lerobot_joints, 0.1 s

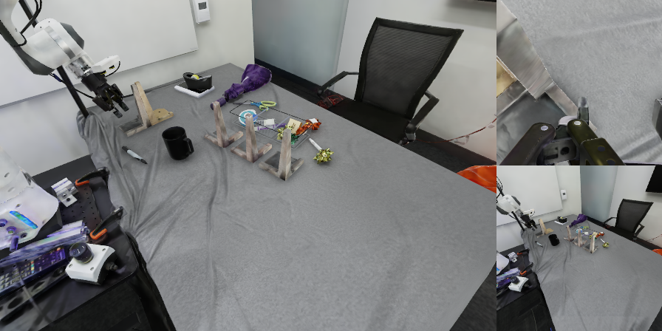R joints 15 18 35 -136 -54 132 -51, 352 307 123, 29 -34 -89, -62 -78 10, 55. Camera 263 -713 611, 40 62 -68, 81 -59 -6
{"j1.pos": 14.7, "j2.pos": 18.4, "j3.pos": 35.3, "j4.pos": -136.2, "j5.pos": -53.9, "j6.pos": 132.1, "j7.pos": -51.1, "grip.pos": 63}

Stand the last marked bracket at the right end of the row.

{"j1.pos": 5.8, "j2.pos": 9.0, "j3.pos": 40.0, "j4.pos": -139.5, "j5.pos": -46.4, "j6.pos": 145.3, "j7.pos": -83.4, "grip.pos": 64}
